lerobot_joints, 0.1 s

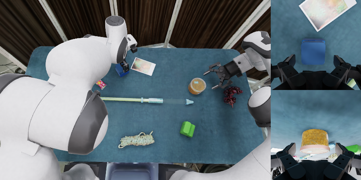R joints -36 52 9 -79 22 89 -13, 543 -408 59, -32 70 -64, -92 -40 1, 85. L joints -29 29 16 -111 -12 138 3, 600 99 84, -1 0 -100, -82 -58 1, 85. Camera 153 -2 864, 36 1 -93, 6 -100 1
{"right_j1.pos": -35.6, "right_j2.pos": 52.2, "right_j3.pos": 9.3, "right_j4.pos": -79.1, "right_j5.pos": 21.8, "right_j6.pos": 89.0, "right_j7.pos": -13.2, "right_grip.pos": 100, "left_j1.pos": -29.4, "left_j2.pos": 29.3, "left_j3.pos": 16.2, "left_j4.pos": -111.1, "left_j5.pos": -11.8, "left_j6.pos": 138.1, "left_j7.pos": 3.4, "left_grip.pos": 100}

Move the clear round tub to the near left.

{"right_j1.pos": -34.5, "right_j2.pos": 49.9, "right_j3.pos": 10.1, "right_j4.pos": -88.4, "right_j5.pos": 23.1, "right_j6.pos": 96.8, "right_j7.pos": -14.5, "right_grip.pos": 100, "left_j1.pos": -28.3, "left_j2.pos": 33.1, "left_j3.pos": 14.9, "left_j4.pos": -110.6, "left_j5.pos": -13.1, "left_j6.pos": 142.1, "left_j7.pos": 4.3, "left_grip.pos": 100}
